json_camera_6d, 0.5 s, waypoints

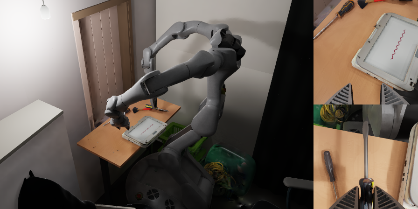R -16 14 2160, 12 90 42, -39 43 -82, 21. L -200 142 1781, 6 38 92, 99 7 -10, 42. Camera 1308, 0 -83 -56
{"right": {"position": [-0.016, 0.014, 2.160], "rotation": [0.915, 0.066, -0.399, -0.386, 0.431, -0.815], "gripper": 0.021}, "left": {"position": [-0.200, 0.142, 1.781], "rotation": [0.103, -0.921, 0.377, 0.993, 0.071, -0.099], "gripper": 0.042}}

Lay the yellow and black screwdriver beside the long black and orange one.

{"right": {"position": [-0.027, 0.017, 2.153], "rotation": [0.905, 0.084, -0.416, -0.413, 0.407, -0.815], "gripper": 0.000}, "left": {"position": [-0.200, 0.142, 1.781], "rotation": [0.104, -0.920, 0.377, 0.993, 0.072, -0.099], "gripper": 0.044}}
